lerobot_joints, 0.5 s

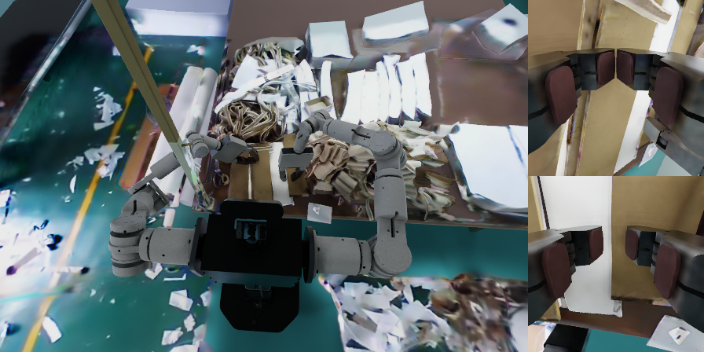R joints 3 85 141 57 -59 57 33, 511 -133 27, -1 8 -100, 12 -99 -8, 38. L joints -128 -73 143 -94 -52 65 -74, 622 53 31, 22 -61 -76, 26 -71 65, 15. Camera -199 -45 1393, 46 3 -88, 6 -100 0
{"right_j1.pos": 2.9, "right_j2.pos": 85.2, "right_j3.pos": 140.7, "right_j4.pos": 57.0, "right_j5.pos": -58.6, "right_j6.pos": 57.2, "right_j7.pos": 32.5, "right_grip.pos": 37, "left_j1.pos": -127.7, "left_j2.pos": -73.2, "left_j3.pos": 142.6, "left_j4.pos": -94.0, "left_j5.pos": -52.1, "left_j6.pos": 64.8, "left_j7.pos": -74.1, "left_grip.pos": 15}

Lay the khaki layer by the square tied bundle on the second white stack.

{"right_j1.pos": 2.2, "right_j2.pos": 85.2, "right_j3.pos": 140.4, "right_j4.pos": 56.9, "right_j5.pos": -58.8, "right_j6.pos": 56.6, "right_j7.pos": 32.5, "right_grip.pos": 22, "left_j1.pos": -127.7, "left_j2.pos": -73.2, "left_j3.pos": 142.6, "left_j4.pos": -94.0, "left_j5.pos": -52.1, "left_j6.pos": 64.8, "left_j7.pos": -74.1, "left_grip.pos": 15}
